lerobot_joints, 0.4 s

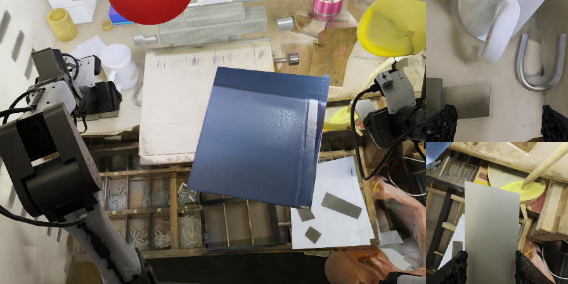R joints -7 78 55 -33 -20 -26, 348 -218 133, 56 26 -79, 42 -91 0, 37. L joints 27 108 75 -25 23 12, 439 381 80, 60 -14 -79, 6 -97 22, 61. Camera -111 24 816, 51 11 -86, 7 -99 -8
{"right_j1.pos": -7.3, "right_j2.pos": 77.8, "right_j3.pos": 54.5, "right_j4.pos": -32.8, "right_j5.pos": -19.6, "right_j6.pos": -26.3, "right_grip.pos": 39, "left_j1.pos": 27.1, "left_j2.pos": 108.2, "left_j3.pos": 74.5, "left_j4.pos": -24.5, "left_j5.pos": 23.0, "left_j6.pos": 12.3, "left_grip.pos": 65}

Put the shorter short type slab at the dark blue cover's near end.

{"right_j1.pos": -1.2, "right_j2.pos": 84.9, "right_j3.pos": 71.4, "right_j4.pos": -48.2, "right_j5.pos": -23.8, "right_j6.pos": -34.0, "right_grip.pos": 0, "left_j1.pos": 29.1, "left_j2.pos": 113.4, "left_j3.pos": 84.9, "left_j4.pos": -30.9, "left_j5.pos": 16.9, "left_j6.pos": 15.9, "left_grip.pos": 64}
